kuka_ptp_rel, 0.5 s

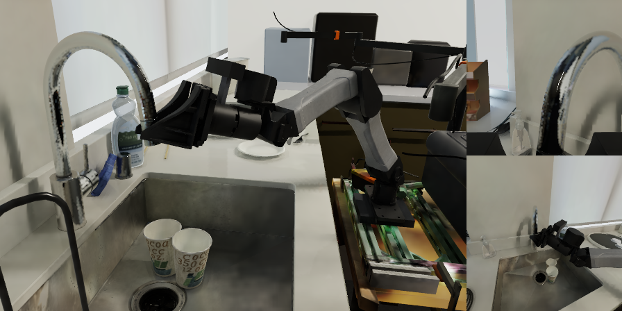R joints 44 128 108 36 7 -1, 504 454 228, 77 57 28, 60 -80 -1, 29. Camera 280 972 403, 15 -92 -36, -99 -16 1

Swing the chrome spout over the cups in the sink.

PTP_REL {A1 -4.65, A2 -10.03, A3 -13.12, A4 1.31, A5 -5.99, A6 1.74}
GRIP(26.2)
